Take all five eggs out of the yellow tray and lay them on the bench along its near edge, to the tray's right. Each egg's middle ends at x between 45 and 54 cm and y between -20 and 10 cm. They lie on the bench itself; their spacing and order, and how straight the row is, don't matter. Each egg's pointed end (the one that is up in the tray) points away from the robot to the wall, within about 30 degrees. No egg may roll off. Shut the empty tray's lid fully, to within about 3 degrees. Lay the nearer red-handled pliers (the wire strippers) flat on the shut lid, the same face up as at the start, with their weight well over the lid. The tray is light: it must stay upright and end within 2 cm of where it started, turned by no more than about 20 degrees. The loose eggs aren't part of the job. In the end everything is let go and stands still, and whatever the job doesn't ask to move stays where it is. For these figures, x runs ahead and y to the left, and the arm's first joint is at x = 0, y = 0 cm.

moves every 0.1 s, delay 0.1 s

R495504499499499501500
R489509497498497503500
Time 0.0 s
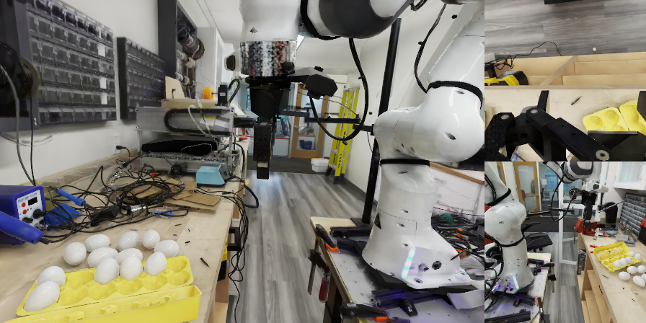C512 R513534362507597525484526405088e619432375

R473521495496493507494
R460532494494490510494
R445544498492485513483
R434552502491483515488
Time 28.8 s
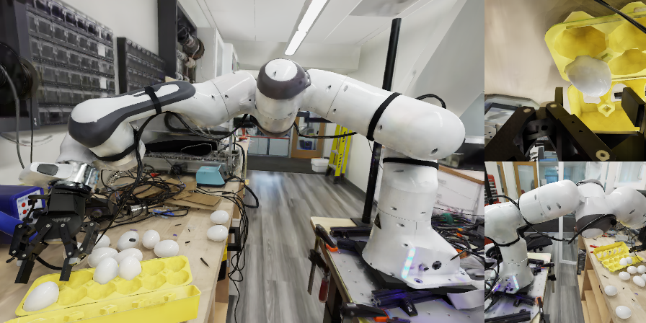C512 R417587339510573432599500515062e522499403

R498511501
R496506505
R496505505
R497504505
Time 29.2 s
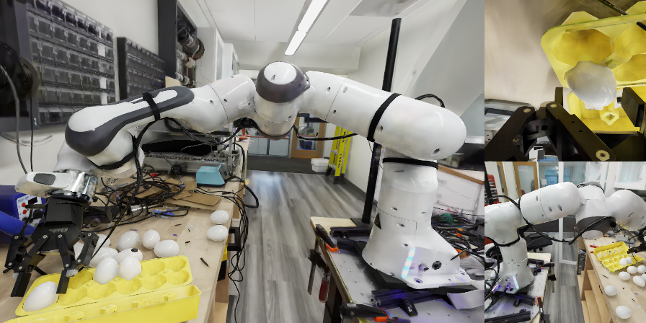C512 R417588338510573432599500514062e522500402

R498504504
R500503502
R502502501501500500460
R502502500501500499460
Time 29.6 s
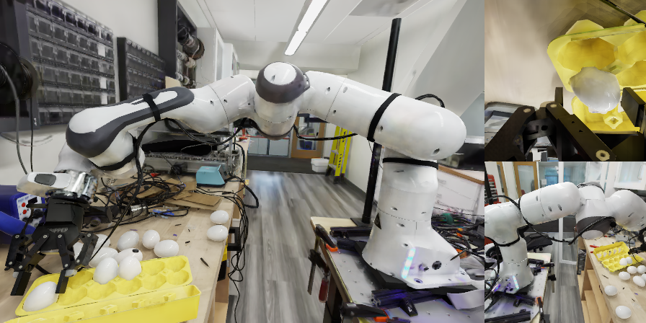C512 R416589339508574433599501513060e522500402

R502501500501500499460
R502500500501500500464
R501500500501500500467
R501500500501500500467
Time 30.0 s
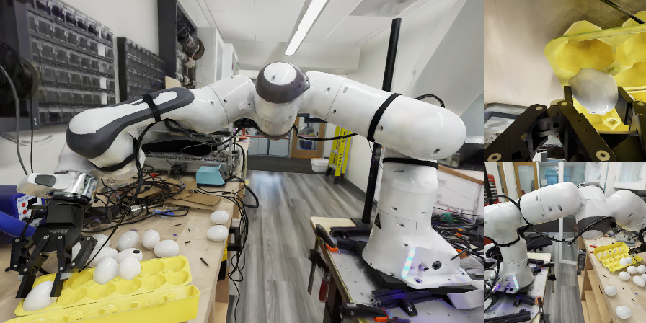C512 R416589339508574433599501513046e522500402

R501500500501500499467
hold
hold
R501494500
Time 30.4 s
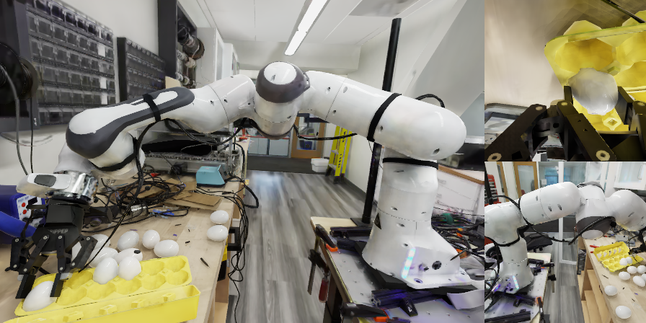C512 R416589339508574433599501513046e522500402

R501489500
R501478500
R501467500
R503459501
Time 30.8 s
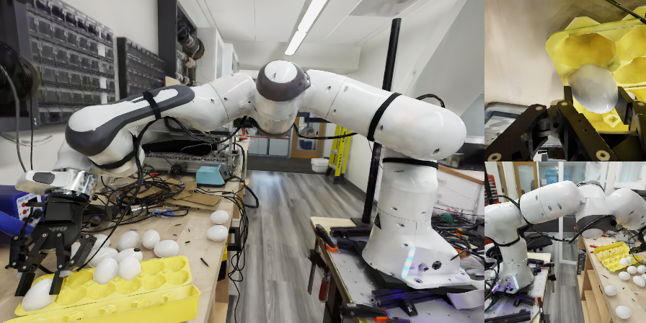C512 R416587339507575434599501512046e522497402

R505453502500500498490
R510456506501503495490
R513460509502506492490
R519472516505510488490
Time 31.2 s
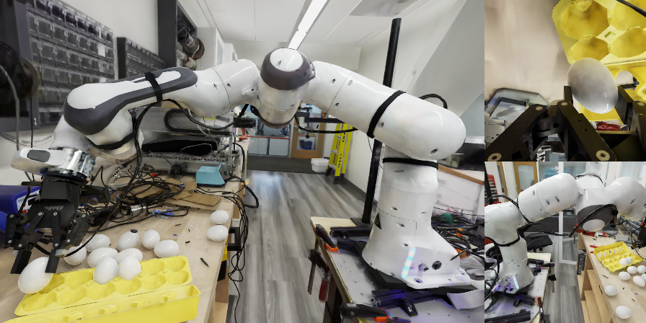C512 R415576341507577437600499509046e524490403

R523481521507513485490
R529489531510516482490
R534493537512518480490
R540493546515521478490
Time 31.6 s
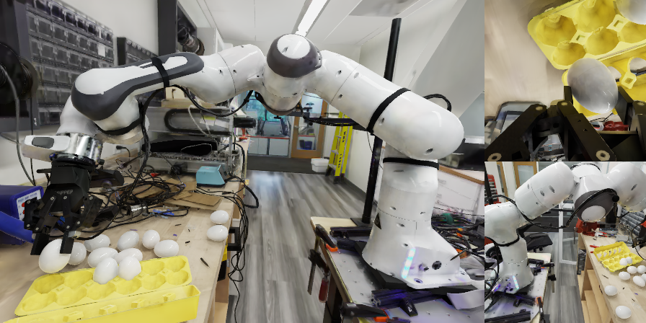C512 R421573349509582444598484492046e527482404

R544492551517523476490
R549491557518526474490
R552490561520527473490
R555491564521528472490
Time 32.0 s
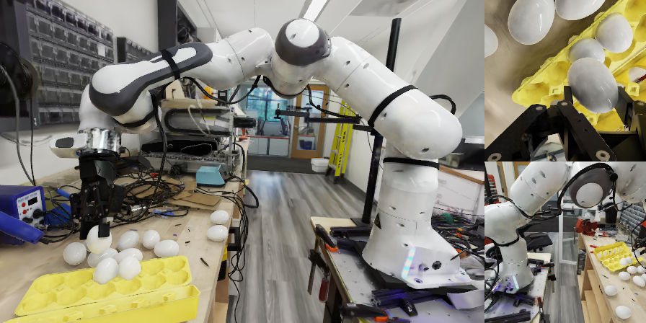C512 R432573366517588457586465463046e532473405

R557491566521529472490
R557492565522529471490
R557493565522529471490
R554494561522529471490
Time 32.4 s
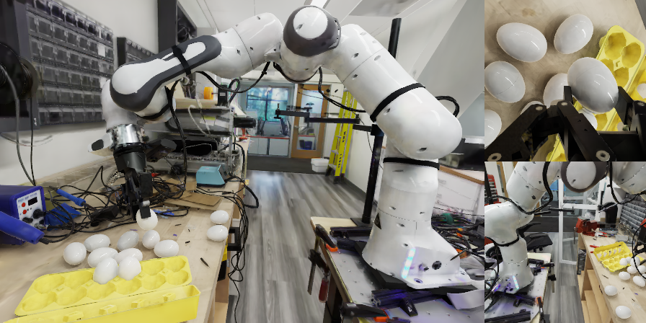C512 R448572390532590470557456430046e536466406

R551494558522529471490
R546495552521528472490
R541495548521527472490
R533498540520526474490
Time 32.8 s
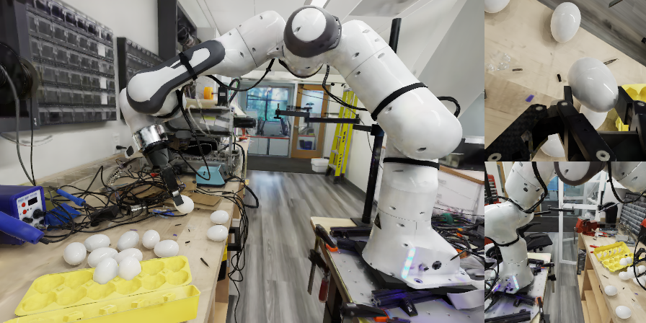C512 R465571410550584477519464409046e538465408

R526502535519525475490
R518515527517522477490
R512526521515521478490
R506540514513518480490
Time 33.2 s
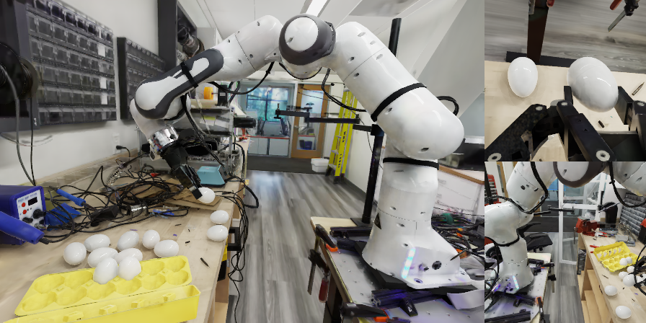C512 R476572423562575478487483402046e536469410

R501548508511516481490
R497552502508512485490
R493553497506509487490
R491546494503505491490
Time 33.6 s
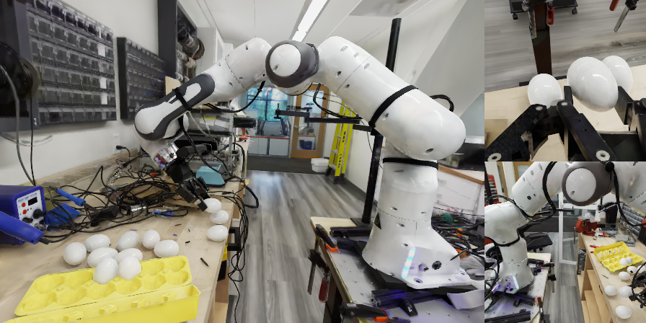C512 R479585428570568476469498405046e530481412

R490539492501503494490
R489526491499501497490
R490516491
R491508491
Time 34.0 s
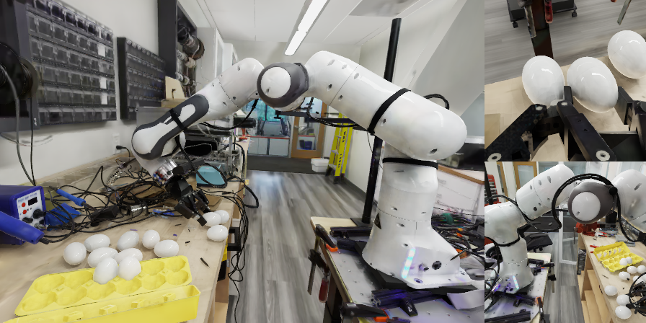C512 R479594428571566475466501406046e527490413

R492504491
R493504490498499498490
R494504489497499498490
R495505489497499498490
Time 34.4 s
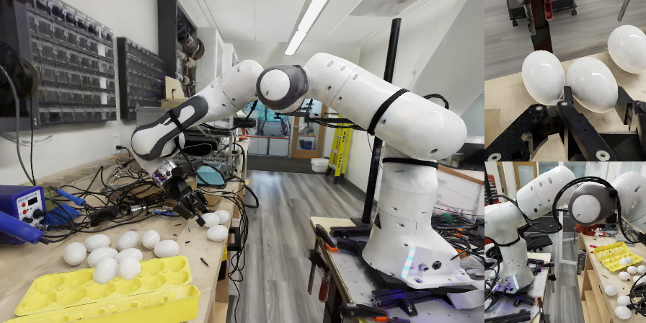C512 R478594428571566476466502406046e527492412

R495505489497499498490
R494505491
R493503494
R492500497
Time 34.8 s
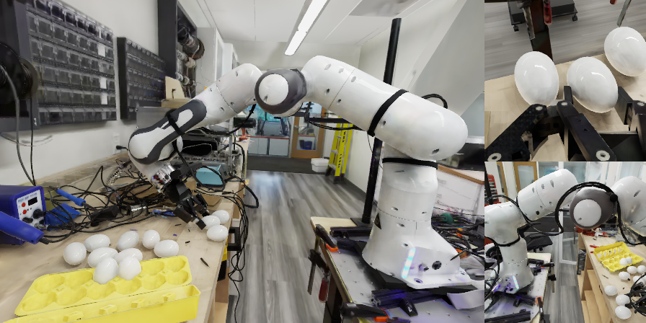C512 R479596426574563476468502405046e526494412

R492497500
R494498500
R498498500
hold
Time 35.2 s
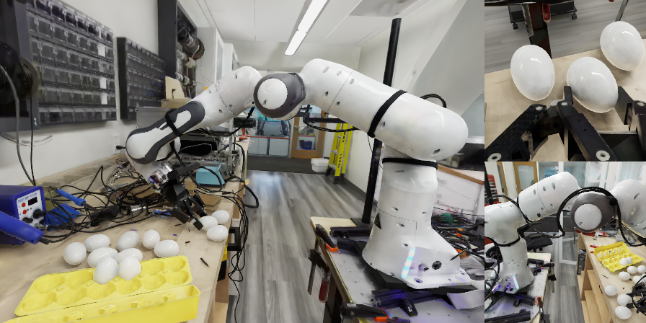C512 R476596426572564476467501405046e525496412

R502499500
R502499500
R502499499
R502499499
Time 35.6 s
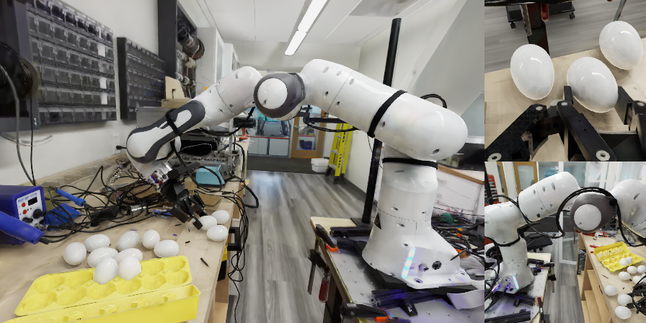C512 R476596426572564474467500406046e526496412

R502499499
R502500499
R502500500
R502500500
R502500500
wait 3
R500499501501500500514
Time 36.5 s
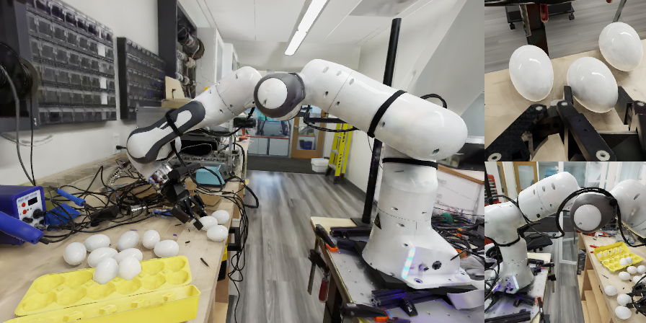C512 R477596425572564474467499406046e526496412

R500498501501500500509
R500498501501500500509
hold
hold
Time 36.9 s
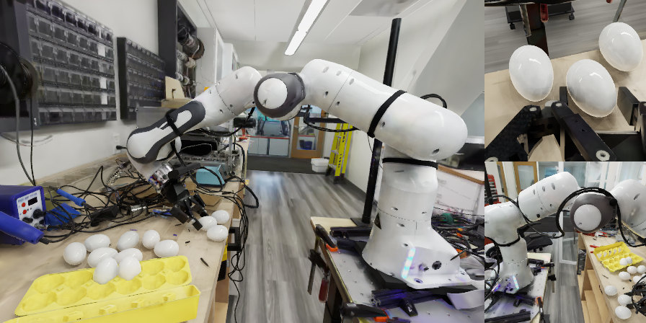C512 R477596425572564474467499406054e526496412

hold
hold
hold
hold
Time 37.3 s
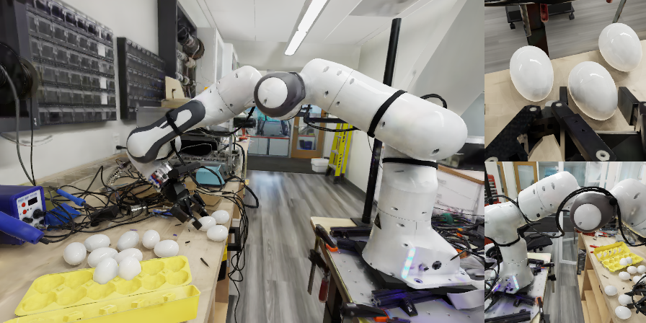C512 R477595425572564474467499406054e526496412

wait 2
R500494501
R500487500
R499473500
R500460499
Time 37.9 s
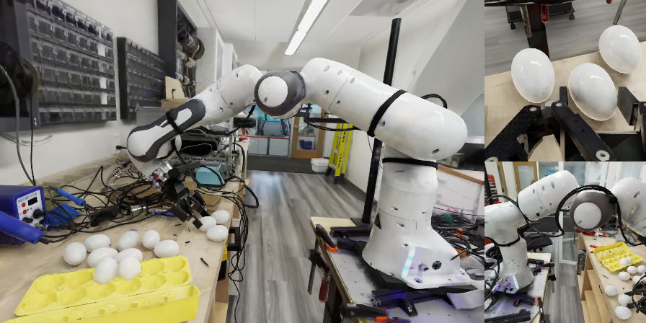C512 R476593426572564474467500406054e526493412

R499450496500499502500
R499446493500499504500
R497454483500497510500
R495462474500495515500
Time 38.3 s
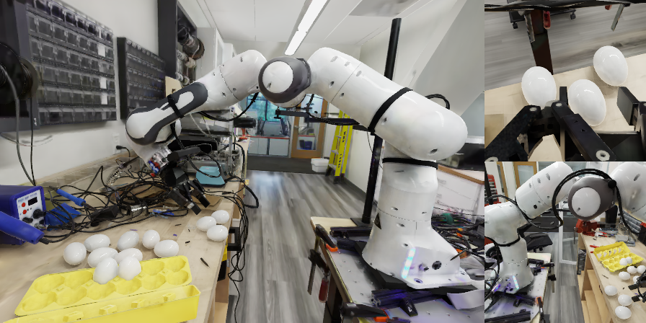C512 R475579426570567476468500405054e529483410

R490478461500492523505
R489489451499490527505
R488496440500488532508
R487498433500487535500
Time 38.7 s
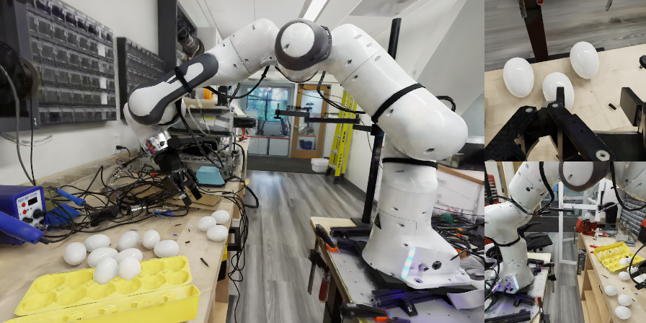C512 R468574414553583482476495403060e537465405

R486498428500486539500
R485496426501485541500
R485495427501485542500
R484495429501485542500
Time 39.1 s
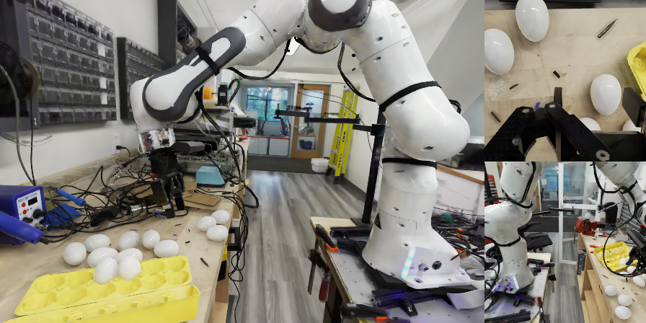C512 R459576393517598489492490401064e549449396

R484497435501485541500
R484499440502485540500
R485502450502486538500
R485504457502487535500
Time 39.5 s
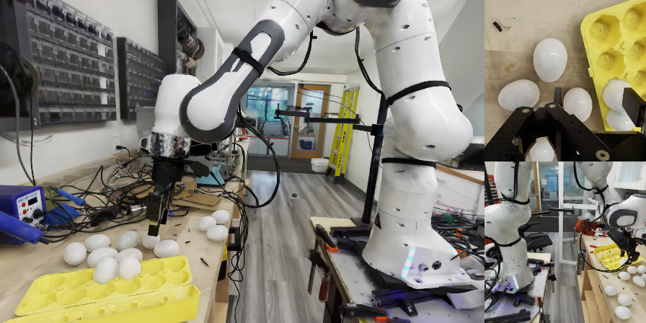C512 R454577374477597491509492401064e557442389

R486504468502488530500
R486505476502489526500
R486505485501491520500
R486505490501492515500
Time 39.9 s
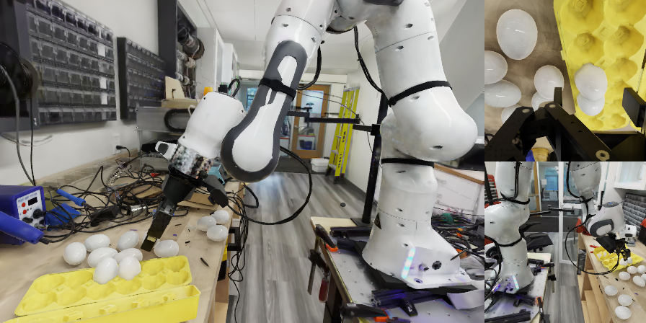C512 R453578366454588489518497402064e556443386

R486503494501494509500
R485501495501495506500
R485500495501496504500
R486499494501497503500
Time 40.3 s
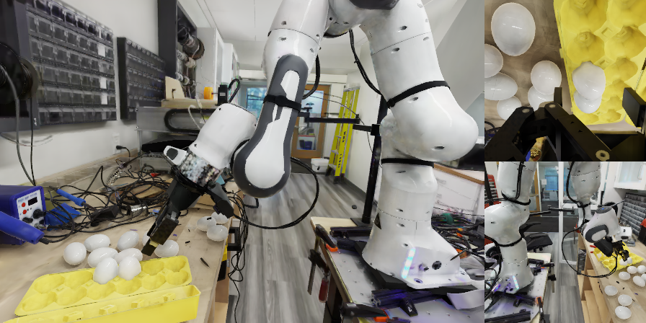C512 R453579366447584488521500402064e553445387

R487500494501497502500
R487501494500497502500
R487501494500498502500
R488501496
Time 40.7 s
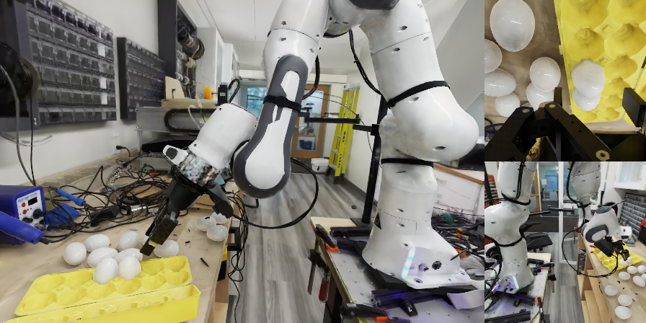C512 R452578365446583488523501403064e552445386

R491502497
R495501498
R498501500
hold
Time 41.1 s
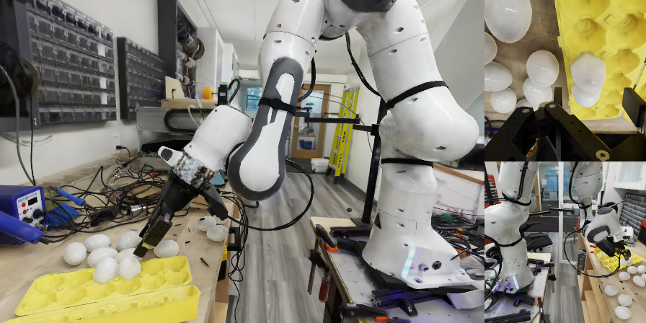C512 R449579364445583487524501403064e551447387

hold
R501499501
R502499501
R502499501
R502499500
R502499500
R502499500
R502499500
R502499500
R502499500
R502498501
R502498501
R502498501
R494510498
R487522494
R481532492
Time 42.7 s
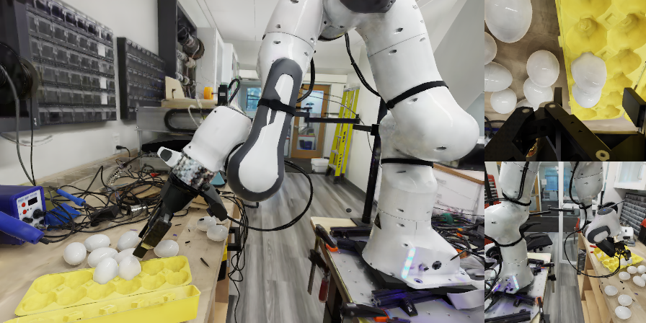C512 R449580364445583488524501403064e550447386

R474539490
R476533493
R480524496
R484515499
